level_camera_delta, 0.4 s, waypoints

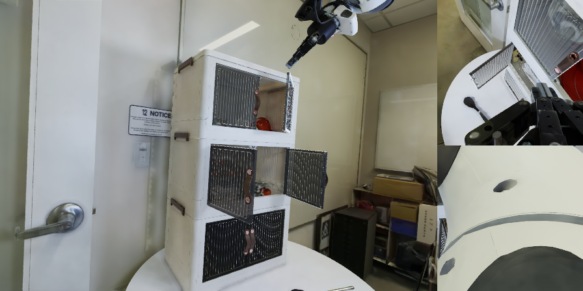R 220 -259 699, -62 78 8, 1 -9 100, 0. Camera 536, 0 3 100, 100 -6 0

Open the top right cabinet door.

R475525560501506499500
